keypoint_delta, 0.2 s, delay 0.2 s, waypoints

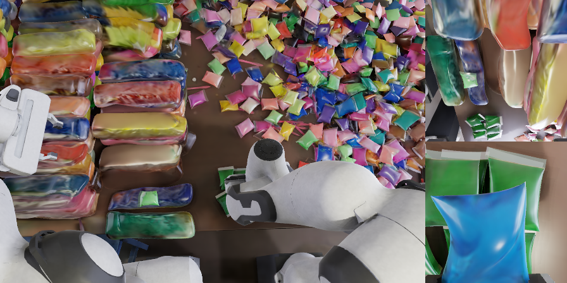R 125 978 215, 1 99 -14, 100 0 9, 52. L -404 710 285, 55 84 1, -1 -1 100, 69. Camera 1066, -1 93 37, 100 2 0

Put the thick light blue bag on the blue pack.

R370501481500499503486503502 L500501500500499504500499495
